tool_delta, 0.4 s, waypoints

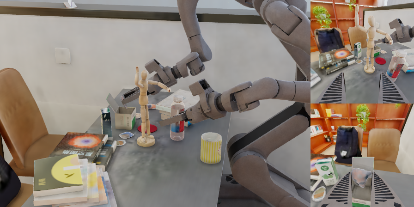R -129 713 1808, -87 49 4, 4 0 100, 58. L 63 660 1472, -63 50 59, 68 -1 73, 99. Camera 845, 0 38 93, 100 0 0

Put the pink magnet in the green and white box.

R478500510500499500490 L500500500500500500501
